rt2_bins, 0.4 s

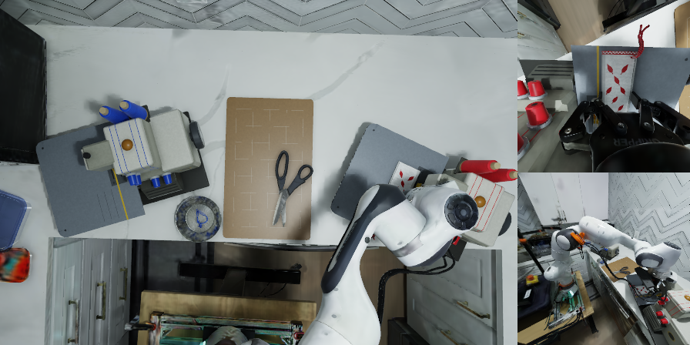R 517 -434 98, 0 1 -100, 35 94 1, 65. Camera 536 -60 1147, 3 0 -100, 7 -100 0

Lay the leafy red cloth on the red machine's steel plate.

0 128 128 128 128 128 128 181
